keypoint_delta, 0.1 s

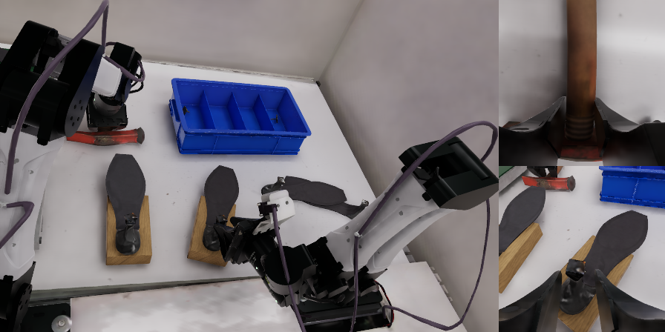R 150 613 448, -54 10 83, 84 3 54, 35. L -140 697 719, -22 80 55, 94 1 35, 27. Camera 715, 22 69 69, 95 -30 0

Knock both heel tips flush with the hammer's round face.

R502435507497506498505509502 L506467494468496493519495514
